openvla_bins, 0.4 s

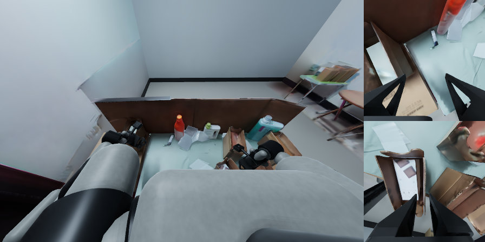R 359 274 602, -4 66 75, 91 -29 31, 28. L -284 129 692, 23 26 94, 88 35 -32, 89. Base. Camera 863, 1 -69 -72

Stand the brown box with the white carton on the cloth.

132 154 150 122 132 129 78 128 128 128 128 128 128 252 128 128 128
